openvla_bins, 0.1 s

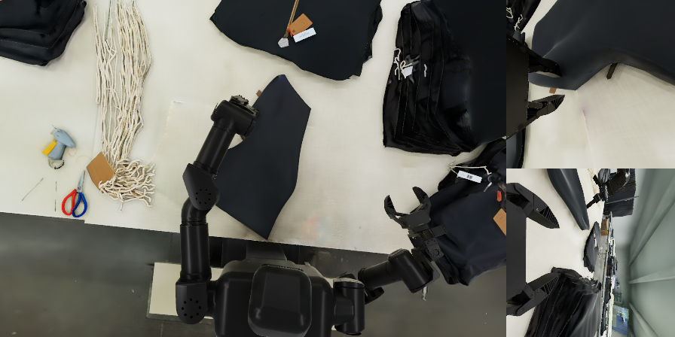R 523 69 1033, -30 -91 28, 95 -32 -1, 94. L -9 -250 1197, 28 -24 93, -82 -56 11, 41. Camera 1232, 1 -3 -100

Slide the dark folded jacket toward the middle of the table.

128 128 128 128 128 128 255 129 129 129 127 129 128 0
